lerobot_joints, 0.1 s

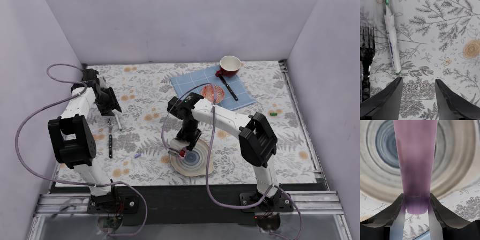R joints 50 116 98 -78 -17 -104, 227 -9 88, -28 11 -95, 44 90 -2, 22. L joints 9 103 80 -46 11 -17, 386 323 98, 39 -13 -91, 34 -90 27, 36. Camera -179 13 943, 52 2 -86, -1 -100 -3
{"right_j1.pos": 49.8, "right_j2.pos": 115.5, "right_j3.pos": 97.7, "right_j4.pos": -77.6, "right_j5.pos": -17.3, "right_j6.pos": -104.5, "right_grip.pos": 24, "left_j1.pos": 8.8, "left_j2.pos": 103.1, "left_j3.pos": 80.4, "left_j4.pos": -45.9, "left_j5.pos": 11.0, "left_j6.pos": -16.5, "left_grip.pos": 38}

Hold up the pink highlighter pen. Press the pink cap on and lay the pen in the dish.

{"right_j1.pos": 52.8, "right_j2.pos": 112.5, "right_j3.pos": 90.0, "right_j4.pos": -71.6, "right_j5.pos": -8.5, "right_j6.pos": -111.5, "right_grip.pos": 0, "left_j1.pos": 7.1, "left_j2.pos": 109.9, "left_j3.pos": 86.2, "left_j4.pos": -48.9, "left_j5.pos": 1.6, "left_j6.pos": -16.0, "left_grip.pos": 39}
